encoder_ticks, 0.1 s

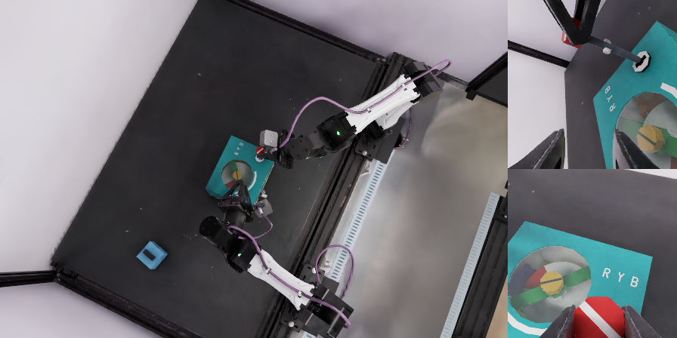R joints 55 81 60 -16 27 19, 301 -20 212, 79 31 -54, 36 -93 0, 23. L joints -10 80 49 -6 59 97, 309 99 209, 24 -92 -30, -49 15 -86, 27. Camera 192 275 1369, 9 -20 -98, -90 -43 0
2668,2970,2726,1871,2358,2265,23,1934,2956,2600,1981,2725,3157,27

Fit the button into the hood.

2669,2979,2690,1912,2366,2267,0,1934,2956,2600,1981,2725,3157,26
